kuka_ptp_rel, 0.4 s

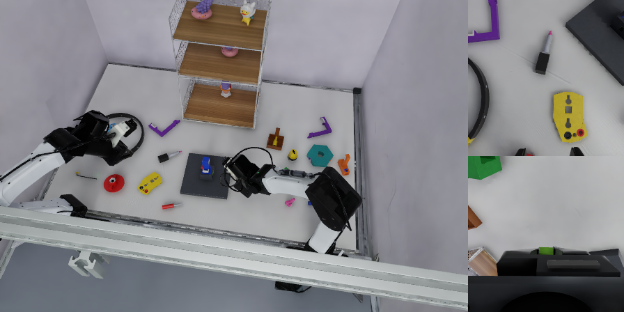R joints 57 90 49 -21 21 -10, 242 -138 68, 54 17 -83, -77 50 -40, 18. L joints -29 53 50 -50 8 7, 214 258 189, 46 -38 -80, -64 -77 0, 28. Camera -390 -180 1202, 53 7 -84, 15 -99 1

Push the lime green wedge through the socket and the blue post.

R: PTP_REL {A1 2.45, A2 0.86, A3 0.39, A4 6.71, A5 6.53, A6 -8.43}
R: GRIP(0.0)
L: PTP_REL {A1 -0.83, A2 10.41, A3 11.54, A4 -3.74, A5 7.50, A6 6.30}
L: GRIP(28.2)
